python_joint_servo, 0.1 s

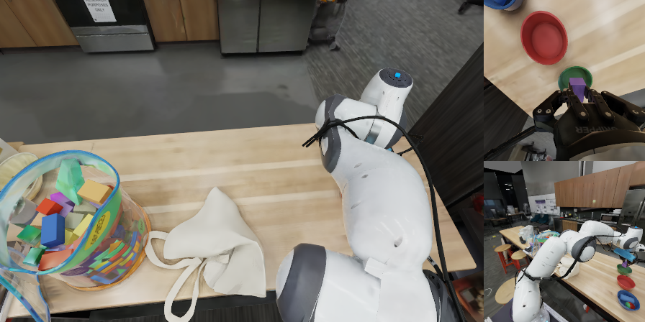R joints -38 38 0 -75 1 122 -2, 609 -470 114, 11 -8 -99, 60 80 0, 31. Camera 229 -10 826, 51 -14 -85, -27 -96 0
arm.servo_j([-0.660, 0.662, -0.001, -1.305, 0.023, 2.128, -0.034])
arm.gripper.move(0.031)

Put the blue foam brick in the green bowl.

arm.servo_j([-0.653, 0.695, 0.003, -1.258, 0.020, 2.127, -0.025])
arm.gripper.move(0.000)
